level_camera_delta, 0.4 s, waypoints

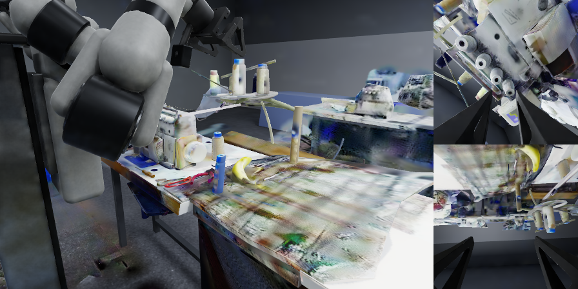R 24 -28 655, 58 62 53, -65 -4 76, 89. L -273 178 1060, 68 49 54, -70 67 27, 34. Camera 388, 0 28 96, 100 0 0

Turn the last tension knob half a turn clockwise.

L495504512491492489501
